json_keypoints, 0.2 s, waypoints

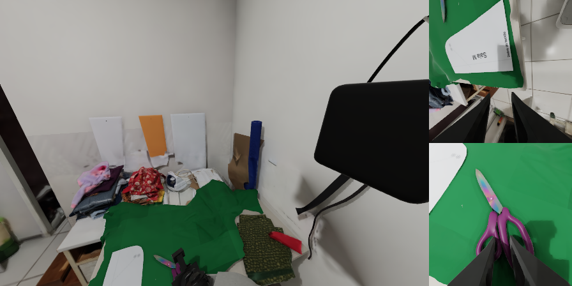R 480 194 22, 50 44 -75, 65 -76 0, 25. L 284 455 96, 47 6 -88, -88 -11 -47, 34. Base. Camera 146 61 727, 94 0 -34, 0 -100 0
{"right": {"points": [419.9, 142.2, 111.9, 465.5, 211.5, 22.3, 494.9, 177.4, 22.1]}, "left": {"points": [227.7, 447.8, 201.9, 259.9, 451.8, 83.2, 307.6, 457.7, 108.8]}, "base": [0.0, 0.0, 0.000]}

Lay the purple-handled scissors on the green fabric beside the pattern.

{"right": {"points": [419.7, 142.7, 112.6, 472.4, 201.7, 21.8, 485.4, 186.5, 21.7]}, "left": {"points": [227.3, 447.7, 201.6, 258.8, 451.7, 82.7, 307.0, 458.1, 108.4]}}
